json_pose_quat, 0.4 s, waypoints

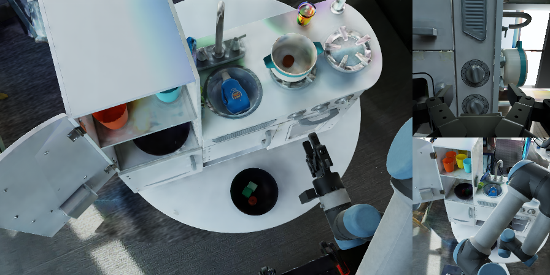R 528 -55 -39, 100 -4 0, 0 2 100, 73. Camera 311 338 1119, 27 -10 -96, -35 -94 0
{"arm": {"position": [0.528, -0.055, -0.039], "rotation": [0.513, 0.506, 0.494, 0.486], "gripper": 0.073}}

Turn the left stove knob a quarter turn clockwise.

{"arm": {"position": [0.526, -0.055, -0.029], "gripper": 0.085}}
